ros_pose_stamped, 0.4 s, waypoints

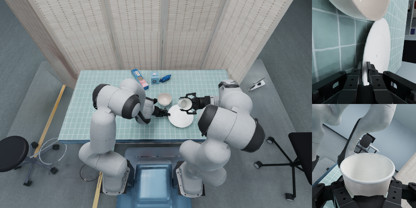R 350 -170 309, -4 100 -7, 84 7 55, 60. L 412 -102 32, 4 -82 -57, 3 -57 82, 9. Camera -170 -20 1188, 51 1 -86, 3 -100 0
right_pose: {position: {x: 0.3505, y: -0.1696, z: 0.3088}, orientation: {x: -0.336, y: -0.649, z: -0.595, w: 0.336}}
right_gripper: {position: 0.0597}
left_pose: {position: {x: 0.4125, y: -0.1024, z: 0.0322}, orientation: {x: 0.886, y: 0.022, z: 0.011, w: 0.464}}
left_gripper: {position: 0.0087}

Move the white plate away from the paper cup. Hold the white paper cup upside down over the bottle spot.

right_pose: {position: {x: 0.3503, y: -0.1700, z: 0.3088}, orientation: {x: -0.335, y: -0.649, z: -0.594, w: 0.336}}
right_gripper: {position: 0.0598}
left_pose: {position: {x: 0.4107, y: -0.1047, z: 0.0288}, orientation: {x: 0.888, y: 0.023, z: 0.010, w: 0.459}}
left_gripper: {position: 0.0257}
